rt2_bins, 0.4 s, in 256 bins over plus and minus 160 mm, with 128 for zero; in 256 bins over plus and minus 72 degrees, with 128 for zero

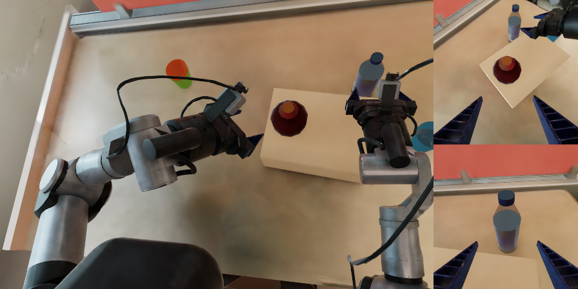R 568 -376 180, 91 -3 -42, -4 -100 -1, 92. L 419 -64 331, 48 -52 -71, -74 -67 0, 80. Camera 159 -167 993, 29 25 -92, 7 -97 -24

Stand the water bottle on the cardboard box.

0 169 127 108 129 128 129 26 128 128 128 128 128 128 55
